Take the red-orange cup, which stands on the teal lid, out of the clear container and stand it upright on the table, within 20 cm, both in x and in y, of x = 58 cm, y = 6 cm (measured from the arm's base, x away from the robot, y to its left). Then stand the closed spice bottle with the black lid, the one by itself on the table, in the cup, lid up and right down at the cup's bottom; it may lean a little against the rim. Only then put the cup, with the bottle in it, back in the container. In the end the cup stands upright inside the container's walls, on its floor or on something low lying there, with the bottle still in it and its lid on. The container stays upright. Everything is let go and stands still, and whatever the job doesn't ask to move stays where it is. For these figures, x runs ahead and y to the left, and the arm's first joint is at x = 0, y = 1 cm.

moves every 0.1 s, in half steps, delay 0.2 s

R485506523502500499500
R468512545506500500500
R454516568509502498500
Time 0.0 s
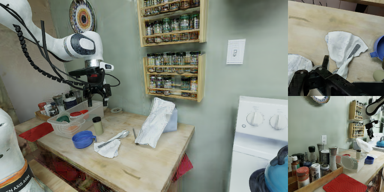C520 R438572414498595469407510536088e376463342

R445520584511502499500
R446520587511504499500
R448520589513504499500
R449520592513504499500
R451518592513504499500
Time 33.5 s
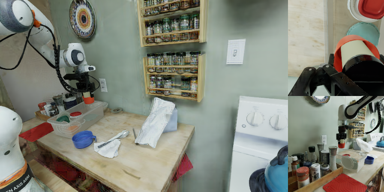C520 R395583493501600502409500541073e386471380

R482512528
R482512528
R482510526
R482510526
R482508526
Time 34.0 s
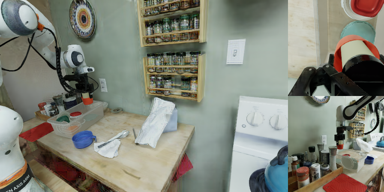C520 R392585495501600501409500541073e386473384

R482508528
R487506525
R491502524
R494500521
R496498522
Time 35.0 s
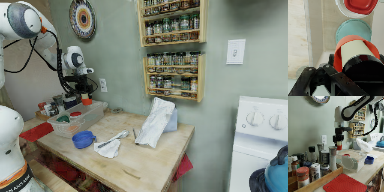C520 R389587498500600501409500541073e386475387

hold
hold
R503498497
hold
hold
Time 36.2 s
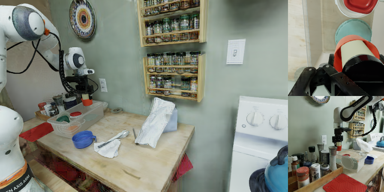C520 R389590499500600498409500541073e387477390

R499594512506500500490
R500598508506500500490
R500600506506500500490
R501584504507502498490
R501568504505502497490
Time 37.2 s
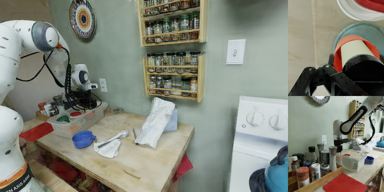C520 R389615499499600497408500540073e391486400

R501508504505500497505
R500508500
R499508498
R499506496
R501502496
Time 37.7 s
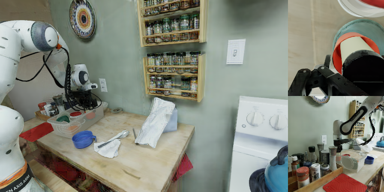C520 R389615501500600500408500540083e390486400

hold
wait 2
R501478498
R501456498
R501420498
R499388496
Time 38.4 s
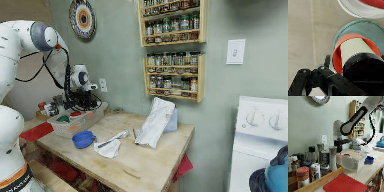C520 R389615501500600500408500540083e390485400

R496366491
R493354488
R489364488496500505505
R489378488496498507505
R489420488494498507500
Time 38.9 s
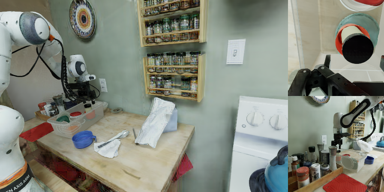C520 R391597502503600502409501541084e388479393

R491456489494496507500
R490482491493496509500
R490494493493496509500
R490494493493496509500
R489494495493496509500
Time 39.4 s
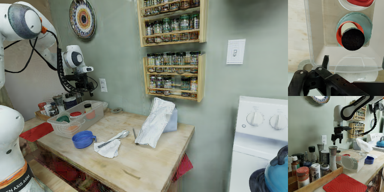C520 R390585501503600503409502542088e386475387

R492494498496496507500
R495494503496498505500
R497498503
R498500506
R498504506
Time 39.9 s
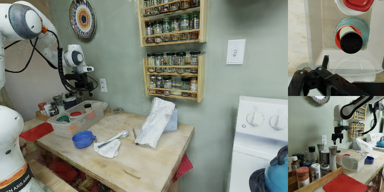C520 R389584500500600500409500541088e386475387

R499506504
R499504502
hold
hold
hold
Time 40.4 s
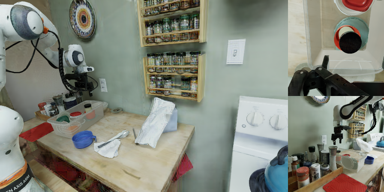C520 R389585500499600500409499541088e387476388

hold
hold
hold
hold
hold
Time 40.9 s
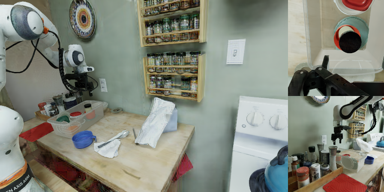C520 R389585501499600500409499541088e387476388

hold
hold
hold
hold
hold
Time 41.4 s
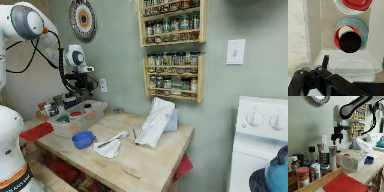C520 R389585501499600500409499541088e387476388

hold
hold
hold
hold
hold
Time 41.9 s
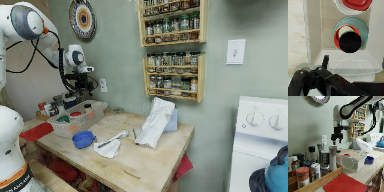C520 R389585501499600500409499541088e387476388

done
